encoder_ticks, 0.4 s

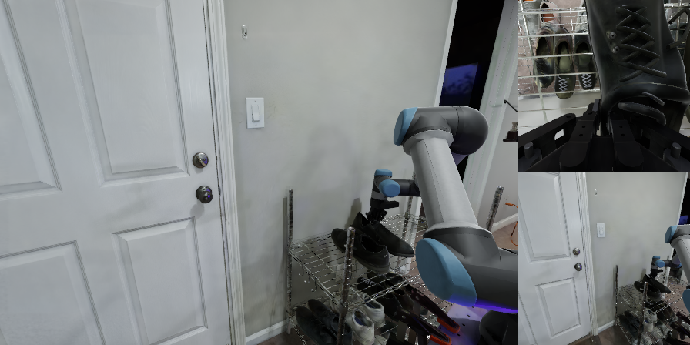R joints -232 -39 87 -136 -88 144, 543 -448 -62, 2 5 -100, 27 96 5, 8. Camera 45 625 524, 80 -54 -26, -57 -82 -3
-586,1599,3033,506,1052,3690,8

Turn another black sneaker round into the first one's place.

-586,1609,3035,496,1053,3694,41
